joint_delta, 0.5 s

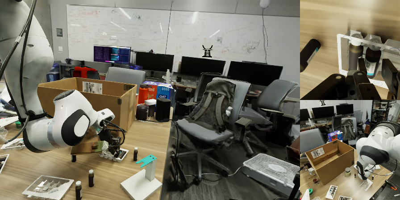R joints 33 52 -29 -133 15 203 2, 577 -65 29, 45 -33 -83, 7 94 -34, 22. Camera 27 -302 449, 95 17 -27, 20 -97 9

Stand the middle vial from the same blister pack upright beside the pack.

R493519508513500507508501
